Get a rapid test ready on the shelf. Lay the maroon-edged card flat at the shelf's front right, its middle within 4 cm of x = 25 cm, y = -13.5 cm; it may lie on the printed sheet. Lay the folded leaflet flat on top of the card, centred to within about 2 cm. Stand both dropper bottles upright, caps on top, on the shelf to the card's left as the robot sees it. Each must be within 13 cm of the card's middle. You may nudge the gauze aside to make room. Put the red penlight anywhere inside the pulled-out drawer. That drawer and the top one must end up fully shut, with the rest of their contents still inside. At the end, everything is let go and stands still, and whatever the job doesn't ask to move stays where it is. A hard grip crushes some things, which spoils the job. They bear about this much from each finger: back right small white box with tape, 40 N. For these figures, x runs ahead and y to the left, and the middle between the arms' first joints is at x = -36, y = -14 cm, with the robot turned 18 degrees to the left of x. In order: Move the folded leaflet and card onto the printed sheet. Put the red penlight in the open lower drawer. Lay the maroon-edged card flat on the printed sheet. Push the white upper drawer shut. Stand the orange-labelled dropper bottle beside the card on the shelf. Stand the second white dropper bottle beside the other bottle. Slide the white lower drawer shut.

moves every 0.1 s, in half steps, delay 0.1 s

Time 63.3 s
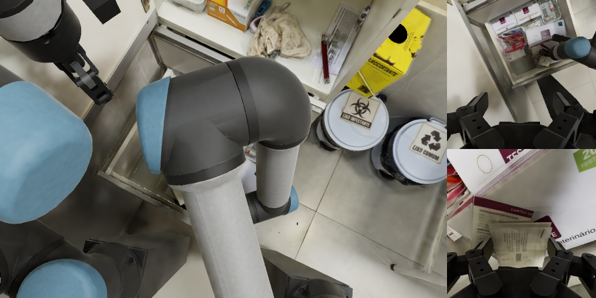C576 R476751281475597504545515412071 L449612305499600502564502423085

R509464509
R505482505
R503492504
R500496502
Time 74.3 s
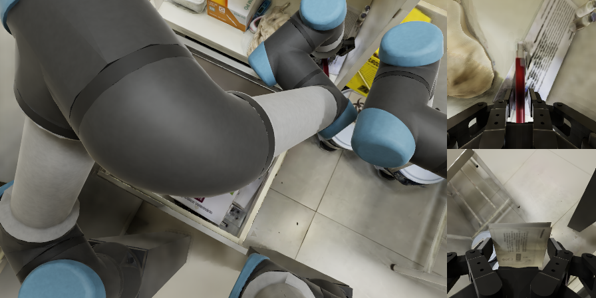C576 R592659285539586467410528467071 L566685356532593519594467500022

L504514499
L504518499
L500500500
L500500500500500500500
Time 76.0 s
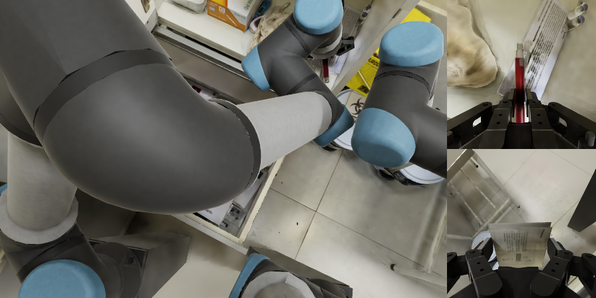C576 R593659285539586467410528467071 L563677352535591524593464498013

L473454464515500492490
L485474480509500495490
L493486491
L497494496
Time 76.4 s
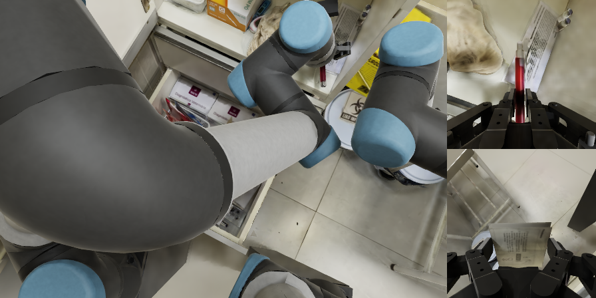C576 R593659285539586467410528467071 L559671347538587530592461495013

L500496498
hold
hold
hold
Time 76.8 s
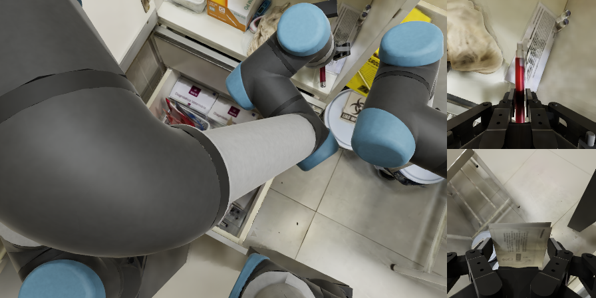C576 R593659285539586467410528467071 L559670347539587531592461495013

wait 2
L495502491499504504490
L476506463501516510490
L453514424503534518490
L420522380506556525490
L390530340507574531490
L364538315507588535490
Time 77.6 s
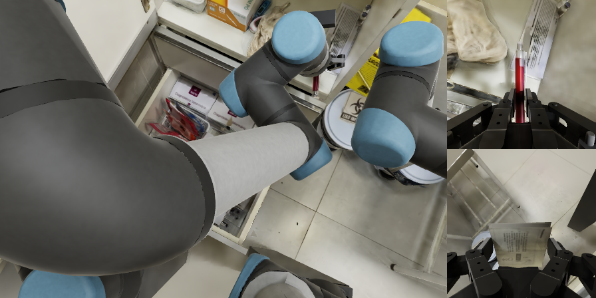C576 R593659285539586467410528467071 L554671339537589528593467483013

L349542304505594536490
L343544310505592534490
L355540333504582530490
L383532371503564522490
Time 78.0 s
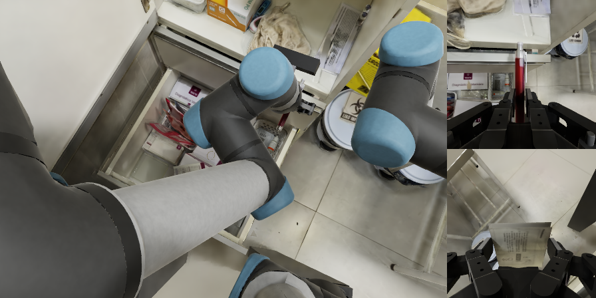C576 R593659285539586467410528467071 L537676317532593517584481449013

L419522415500544514490
L450514449499526508490
L474508473499514504490
L488506486500506502490
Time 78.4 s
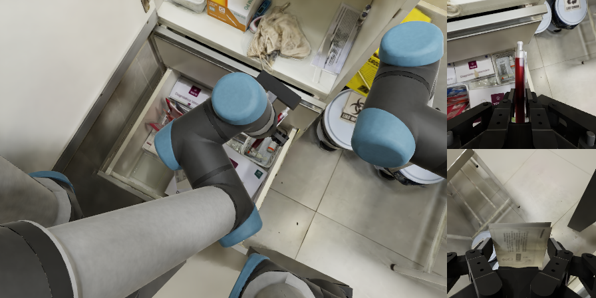C576 R593659285539586467410528467071 L526679305529595512572487432013

L493504493
L497502496
hold
hold
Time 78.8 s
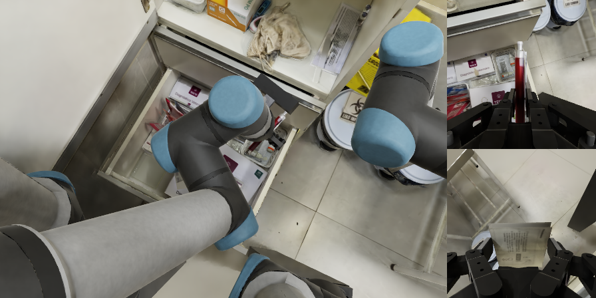C576 R593659285539586467410528467071 L525679303528595511571487431013

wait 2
L500504502500502500490
L503514506500506502490
L507532509499514504490
L512554514499524508490
L515578522499534510490
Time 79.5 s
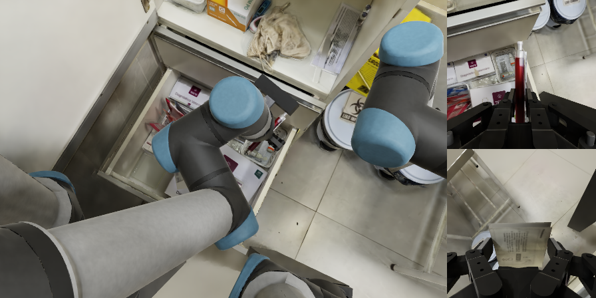C576 R593659285539586467410528467071 L525681304528596510569488429013

L518602528500542512490
L516626530498550512490
L513650533498558512490
L507670531496564513490
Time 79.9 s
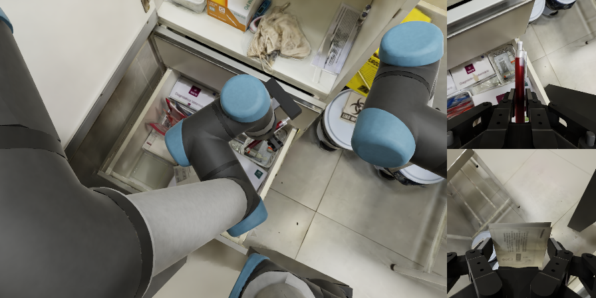C576 R593659285539586467410529467071 L527692306524597506557491418013

L498688531494568511490
L488704526493572509490
L477714520491572507490
L466722513491574505490
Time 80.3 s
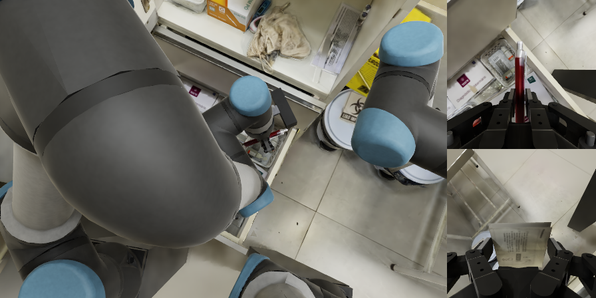C576 R593659285539586467410529467071 L527713309520598498532491406013

L454722505490572503490
L447720496490570499490
L439710486490564497490
L437696481490560497490
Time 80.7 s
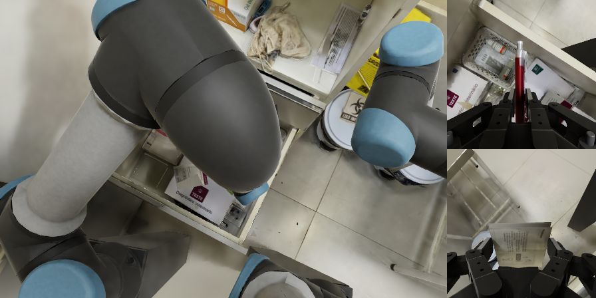C576 R593659285539586467410529467071 L523740310516598489502488401013

L436676477489552495490
L440652474491544495490
L448622477491536495490
L461590481493526497490
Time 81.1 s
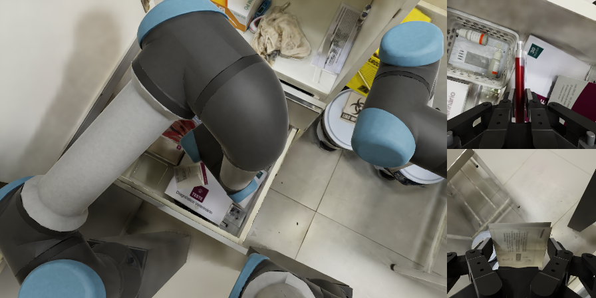C576 R593659285539586467410529467071 L515761307513597481479484403013

L474558488495516497490
L485536494498510498490
L492520497
L496512501
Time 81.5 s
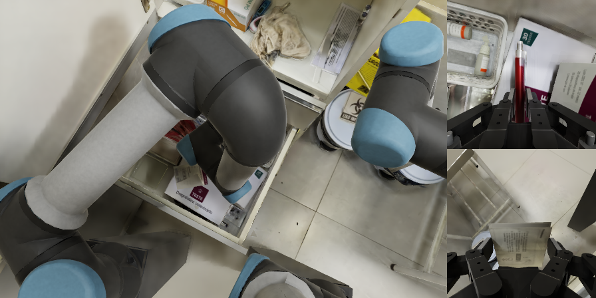C576 R593659286539586467410529467071 L512769306513597478471483406013

L498508500
L498506502
L498504502
hold
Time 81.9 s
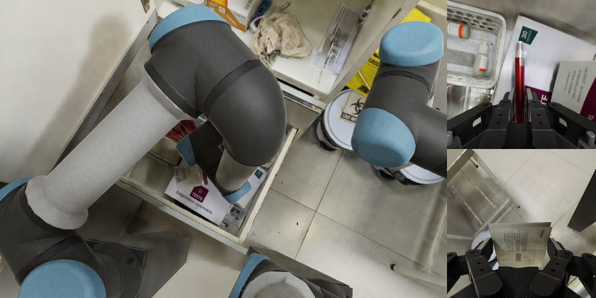C576 R593659286539586467410529467071 L511770305513597478470483406013

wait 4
L500506498
L500514498
L500514498
L502514500
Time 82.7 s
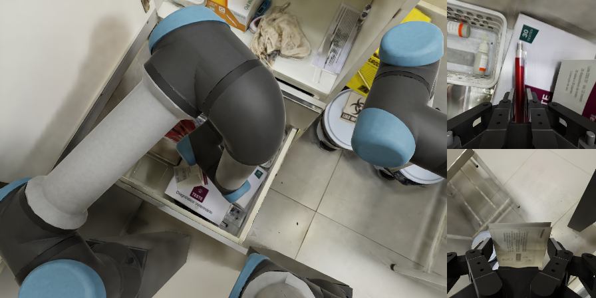C576 R593659286539586467410529467071 L511771306513597478470482406013

L502508500500500500519
L502504500500500500519
L498454502507492505519
L495404505512486510519
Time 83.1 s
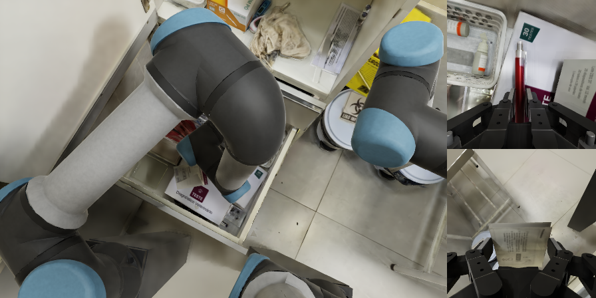C576 R593659286539586467410529467071 L511772306513597478470482406014

L473368496518478516540
L455346484521476519540
L424346466523472523540
L400352452525472523540
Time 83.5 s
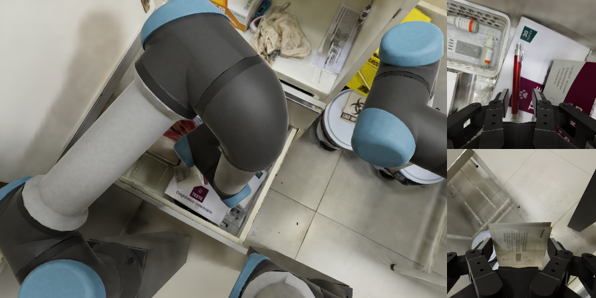C576 R593659286539586467410529467071 L509759305509598484478487403036

L415390460521478517540
L439426468514486512530
L465456483509492507516
L482476490505496503513
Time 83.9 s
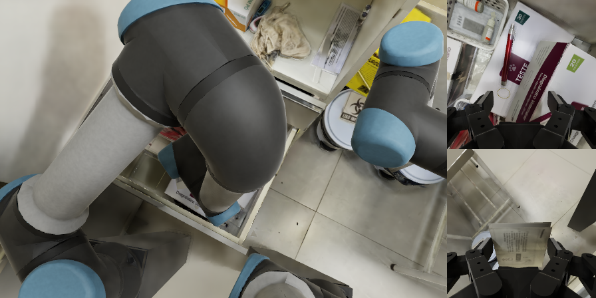C576 R593659286539586467410529467071 L499745301502600493489493401074

L493488495502498502509
L498492498
L500496498
hold
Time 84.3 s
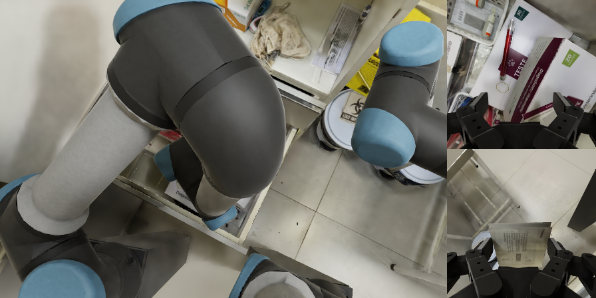C576 R593659286539586467410529467071 L497743300501600495490495401085

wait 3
L495506497502498502500
L480518485505492507500
L457534470510482517500
L431550455518474526500
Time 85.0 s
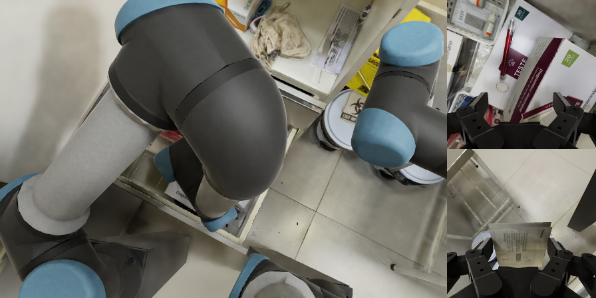C576 R593659286539586467410529467071 L497743299500600496491496400085

L409556446525466531500
L395554444531462534500
L392544451535462531500
L400532462534466527500
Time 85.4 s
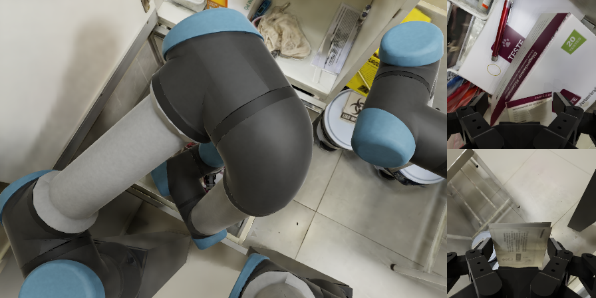C576 R593659286539586467410529467071 L487750293488599504504505400085

L419520473529474520500
L443512484520484513500
L464506491511490508500
L479504495507496503500
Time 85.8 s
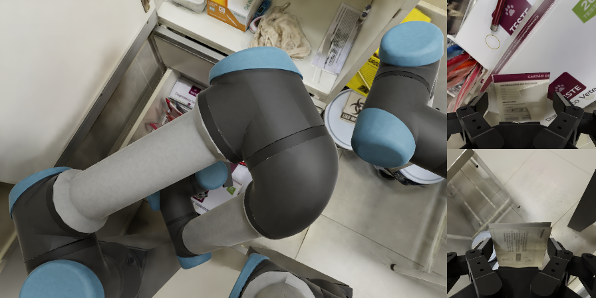C576 R593659286539586467410529467071 L478752290478597514515518403085

L488502498
L492502497
L494502499
L494502499
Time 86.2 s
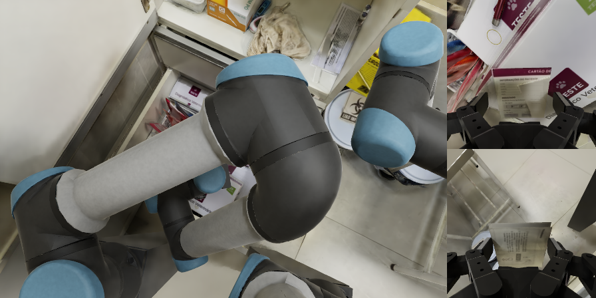C576 R593659286539586467410529467071 L476752290478596516516520403085

L496502499
hold
hold
hold
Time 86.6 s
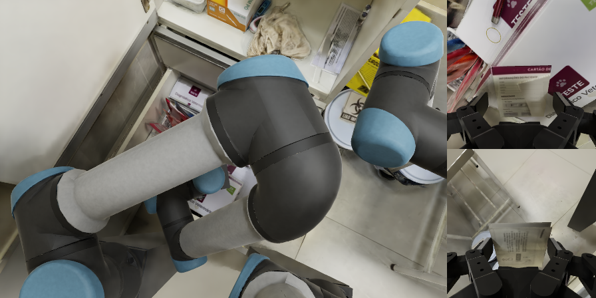C576 R593659286539586467410529467071 L476753289477596516516520403085

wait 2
L502502500500498500500
L502504500
L502504500
L504506499498496500500
L504506501
L504506501
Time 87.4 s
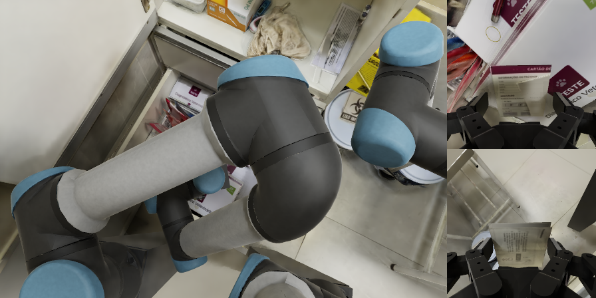C576 R593659286539586467410529467071 L475753289477596516517520403085

L504506501
L507506503
L507506503
L505506503
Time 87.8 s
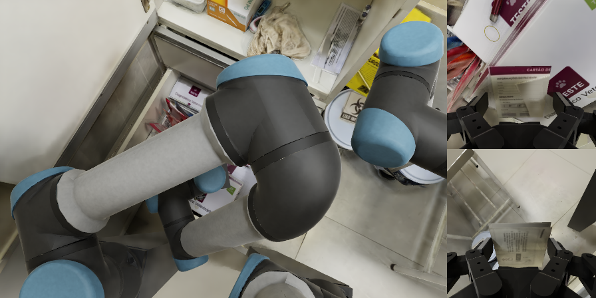C576 R593659286539586467410529467071 L475754289476596515517519403085

L505506503
L503508504
L503508504
L503508504
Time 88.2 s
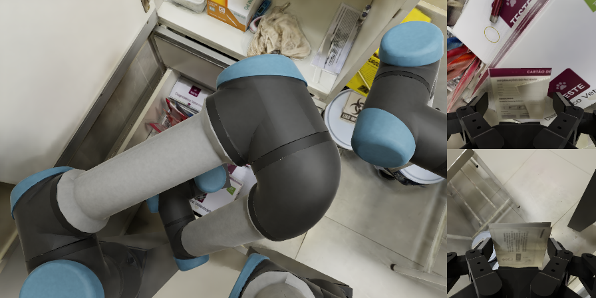C576 R593659286539586467410529467071 L476754289476596515518519403085

L505508503
L505508503
L505508503
L505508503
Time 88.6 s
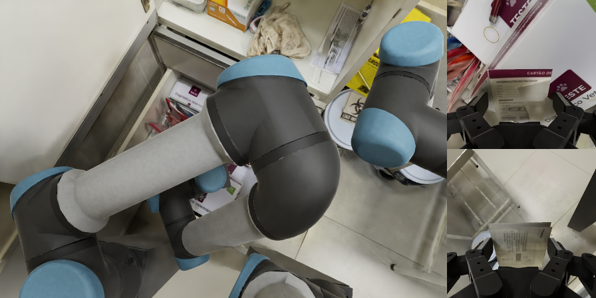C576 R593659286539586467410529467071 L476755289476596515518519403085

L503508504
L503508504
L503508504
L500500500
